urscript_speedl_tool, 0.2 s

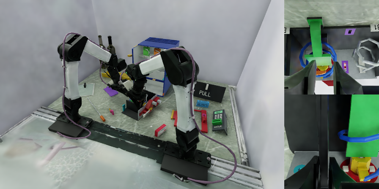R -21 568 689, -21 97 15, 57 -1 82, 8. L -96 563 806, 36 91 -21, 58 -4 81, 18. Camera 627, 0 58 82, 100 0 0

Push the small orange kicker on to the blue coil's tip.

speedl(in_tool([0.000, 0.000, 0.000, 0.00, 0.00, 0.00]), a=5) # right
rq_move(255) # right
speedl(in_tool([0.084, 0.055, -0.037, 0.05, 0.29, 0.68]), a=5) # left
rq_move(205) # left
